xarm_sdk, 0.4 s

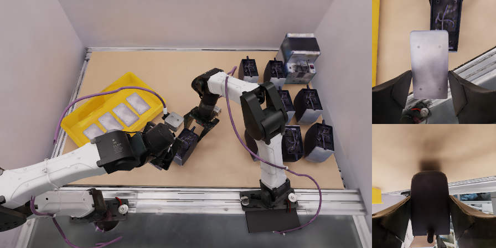R 251 -48 64, -40 30 -87, -63 -78 2, 61. L 147 63 178, 52 -33 -79, -58 -81 -4, 60. Camera -117 -5 842, 47 -2 -88, -6 -100 -1
right.set_servo_cartesian([251.0, -48.1, 64.3, 178.8, 30.1, -39.6])
right.set_gripper_position(590)
left.set_servo_cartesian([147.0, 62.5, 178.5, -176.8, -37.6, -37.6])
left.set_gripper_position(583)

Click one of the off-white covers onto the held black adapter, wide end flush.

right.set_servo_cartesian([251.0, -48.1, 64.4, 178.8, 30.0, -39.6])
right.set_gripper_position(391)
left.set_servo_cartesian([142.1, 45.5, 180.6, -179.6, -39.2, -38.5])
left.set_gripper_position(389)
